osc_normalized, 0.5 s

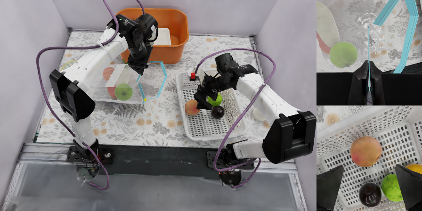R 241 -162 127, 12 59 -80, 97 -23 -3, 90. L 297 93 225, 29 -13 -95, -30 -95 4, 1. Camera -180 20 853, 46 0 -89, 4 -100 2

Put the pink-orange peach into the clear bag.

[-0.021, -0.075, -0.041, -0.067, -0.035, 0.073, -0.98, 0.000, 0.000, 0.000, 0.000, 0.000, 0.000, 1.00]
